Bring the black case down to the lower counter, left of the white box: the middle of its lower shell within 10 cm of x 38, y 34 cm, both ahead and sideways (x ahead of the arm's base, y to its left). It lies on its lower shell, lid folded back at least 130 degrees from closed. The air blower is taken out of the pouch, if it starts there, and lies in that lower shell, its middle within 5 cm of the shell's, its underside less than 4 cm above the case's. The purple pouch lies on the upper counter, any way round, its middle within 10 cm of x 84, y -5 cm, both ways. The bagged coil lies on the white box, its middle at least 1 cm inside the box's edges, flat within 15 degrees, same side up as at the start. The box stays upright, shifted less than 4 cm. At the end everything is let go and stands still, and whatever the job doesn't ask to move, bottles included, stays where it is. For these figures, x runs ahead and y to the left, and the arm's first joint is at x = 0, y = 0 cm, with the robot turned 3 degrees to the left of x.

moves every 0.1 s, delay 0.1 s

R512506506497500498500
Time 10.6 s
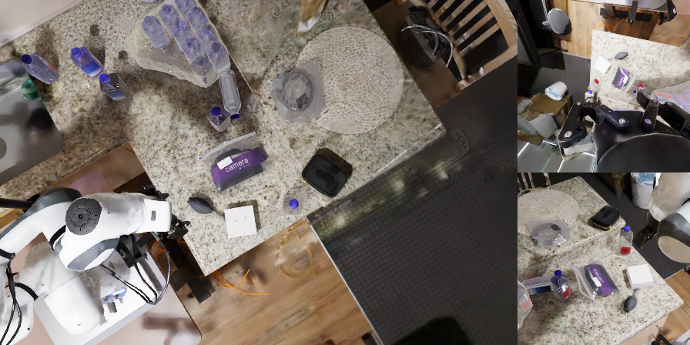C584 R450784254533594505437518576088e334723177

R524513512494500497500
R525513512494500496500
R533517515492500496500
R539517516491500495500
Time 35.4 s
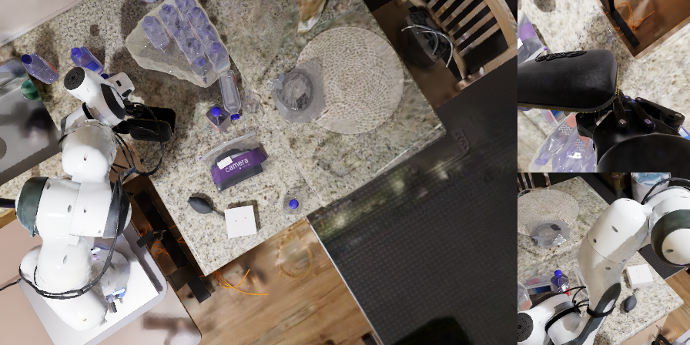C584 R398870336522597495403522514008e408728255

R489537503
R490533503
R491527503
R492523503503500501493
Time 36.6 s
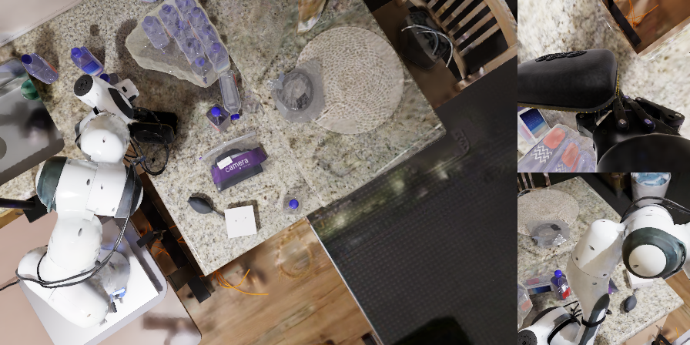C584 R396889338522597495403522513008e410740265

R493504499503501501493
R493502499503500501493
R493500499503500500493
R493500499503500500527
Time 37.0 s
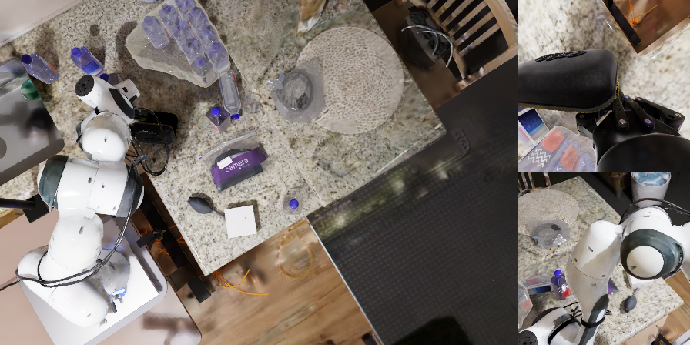C584 R396891338522597495403522514008e410741266

R493500497502500501527
R495500496501500501526
R497500494501500501517
R500500494500500500507
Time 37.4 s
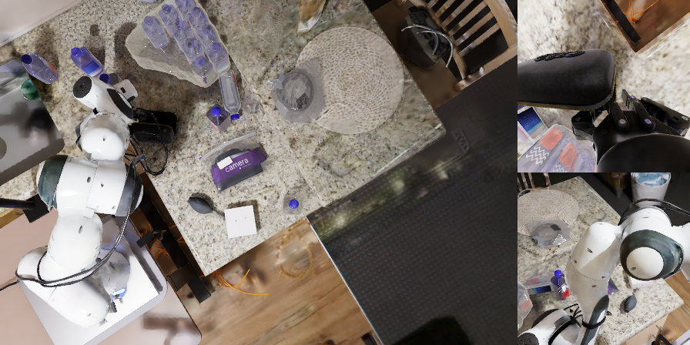C584 R394891339521598497403522514031e410741266

R501499495
R501497497
R501496499
R502496500
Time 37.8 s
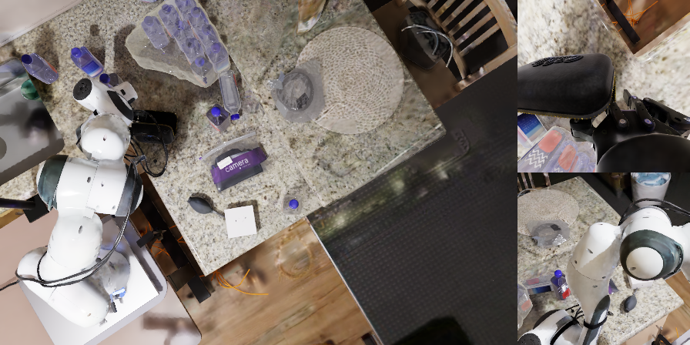C584 R394892337521598497403521514035e410741266

R501497500
R501498500
hold
hold
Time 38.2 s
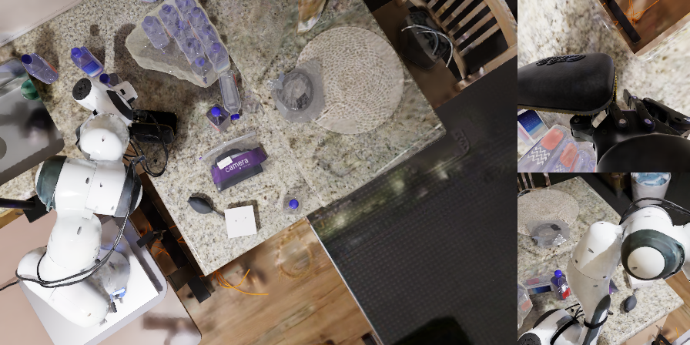C584 R394891338522598497403522514035e410740266

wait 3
R499487501
R498473504500500502500
R510456505500499508500
R522443505501498513500
R539444494501497516500
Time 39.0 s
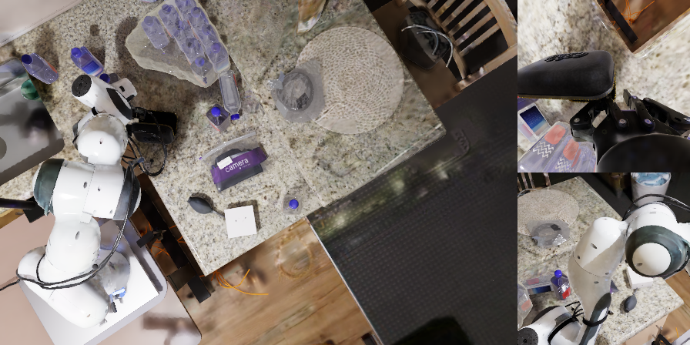C584 R394884339518598498403518515035e411737262

R550449484502497517500
R538466468502497513500
R522479459502497510500
R503489452501497506500
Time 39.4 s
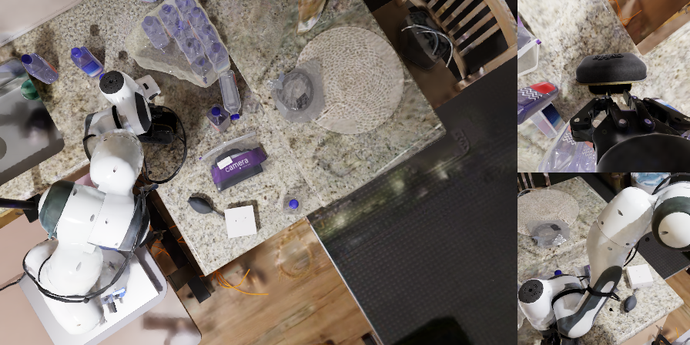C584 R409870335504600499401504515035e417729248

R493492450500497503500
R491491450500497501500
R493491451
R496490465
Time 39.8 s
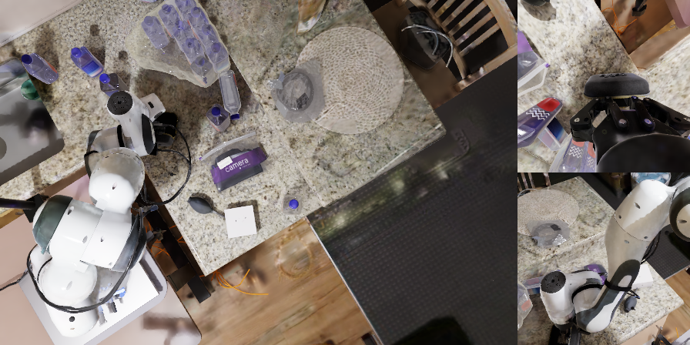C584 R409870321499600499401499515035e417723240

R499490469
R499490473
R499490476
R499491483
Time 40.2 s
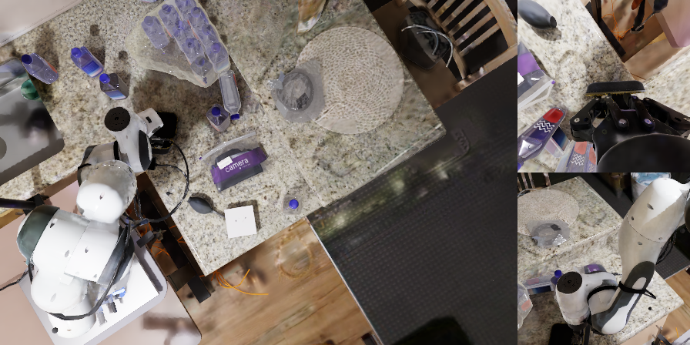C584 R408869310499600498401499514035e413718235

R499482482502498499500
R498472481502498499500
R500474486502498499500
R505481491502497497500
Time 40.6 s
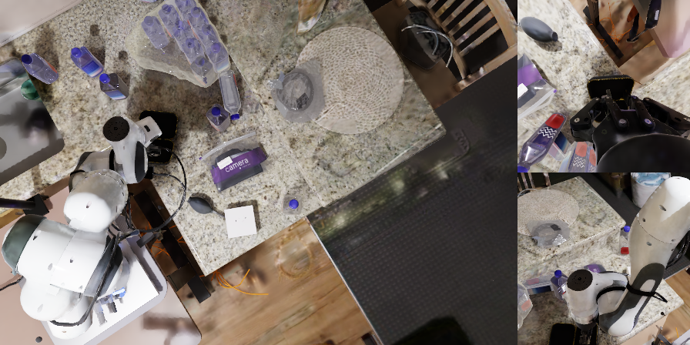C584 R406866304497600498401497515035e408714230

R506489497502497496500
R503493503502497498500
R501494507502497499500
R500494509502498500500
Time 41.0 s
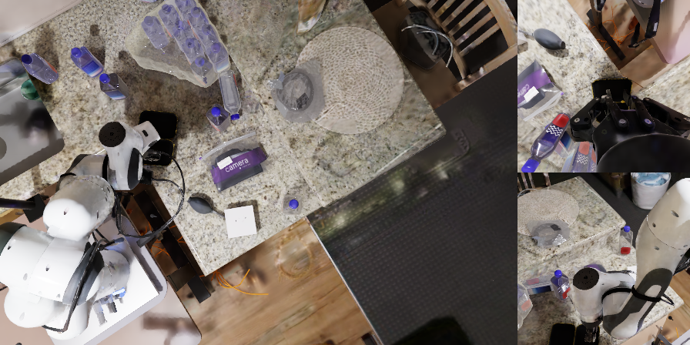C584 R407864300500600498401500515035e401710227

R500495509
R501496507
R501497506
R501498504
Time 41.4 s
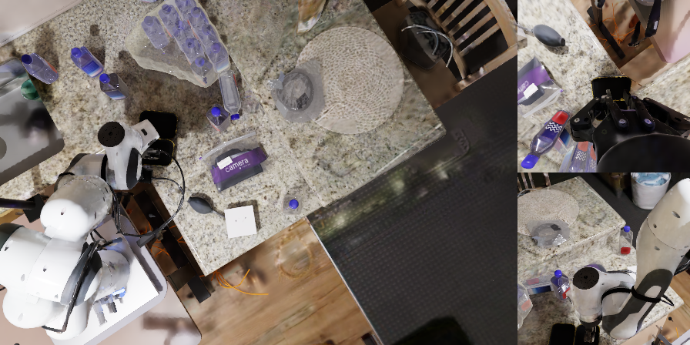C584 R407863301500600499401500513035e400710227

R501498503
hold
hold
hold
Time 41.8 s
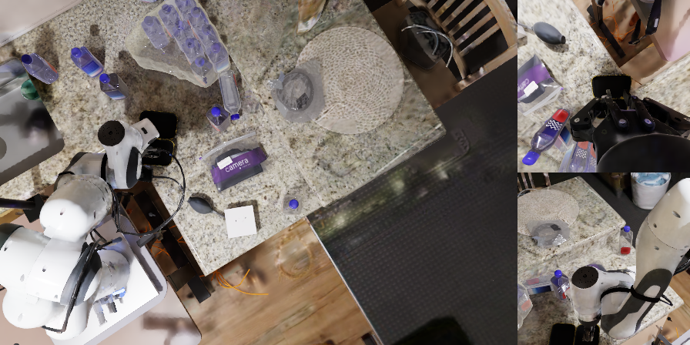C584 R407862302500600500401500513035e400710227

hold
hold
R504501496499505499540
R509501493498510499540
R516501488497517499540
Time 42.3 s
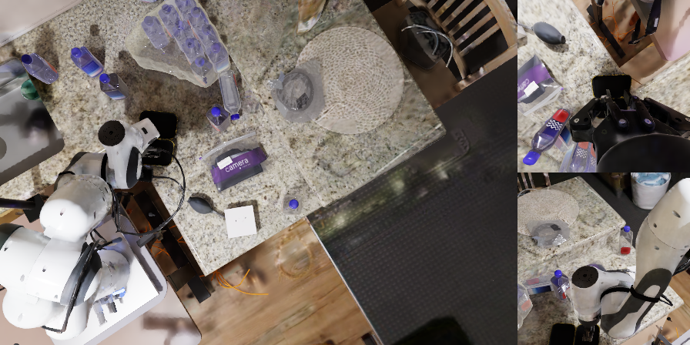C584 R408862302500600500401500514042e400710227

R522501485497523498536
R525500483497526497527
R526500482496527497517
R525500480496528497508
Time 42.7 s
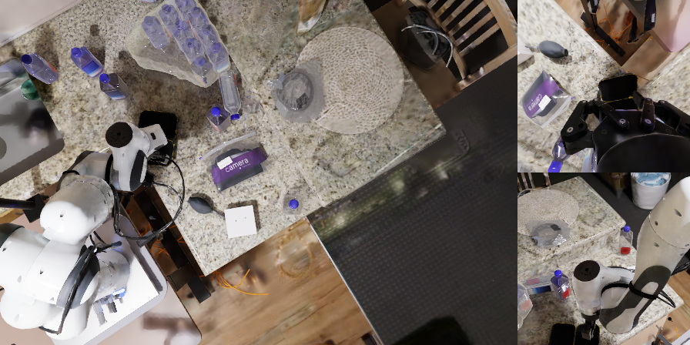C584 R413862299500600498406500534079e399710226

R524501480496528497500
R524501480496528497500
R523501480496528497500
R522501480495528497500
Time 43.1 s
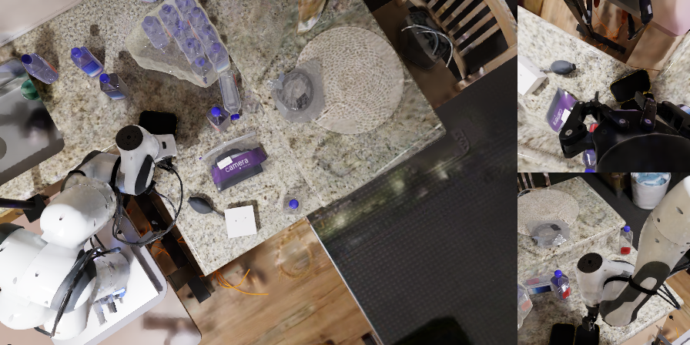C584 R421862295501600495418503557083e398709225

R522501480495528497500
R521500481495528498500
R521500482496528498500
R520500482496528498500
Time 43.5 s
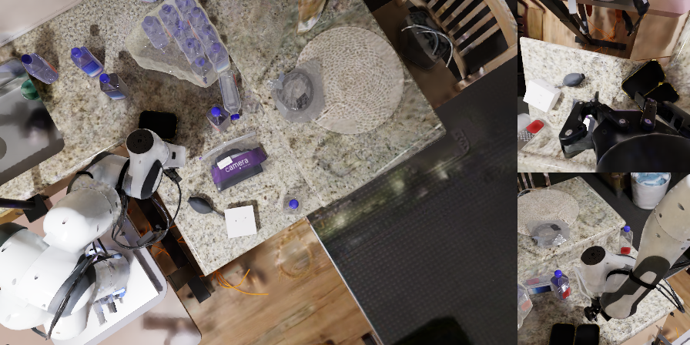C584 R427862289500600491436507576083e398709225

R520501482496528498500
R519501481495528498500
R519501481495529498500
R518501481495529498500
